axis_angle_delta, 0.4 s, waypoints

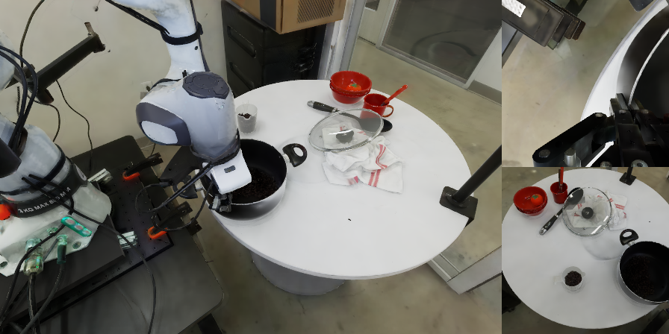R 298 -137 91, -1 1 -100, 79 61 0, 3. Camera 158 -479 634, 36 57 -74, 82 -57 -4

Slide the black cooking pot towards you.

position: 0.1 0.0 0.2; rotation: -0.26 -0.96 0.09 0.1; gripper: 0.0
